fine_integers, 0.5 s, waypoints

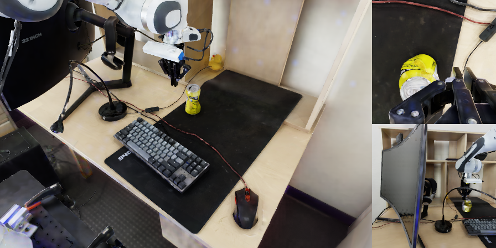R 710 36 149, -2 3 -100, -8 100 3, 11. Camera 86 -467 633, 61 44 -66, 58 -82 -1
70992,3619,14882,1286,-31246,-495,1077

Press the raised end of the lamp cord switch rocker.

65553,7400,11487,10436,-29614,-21,2
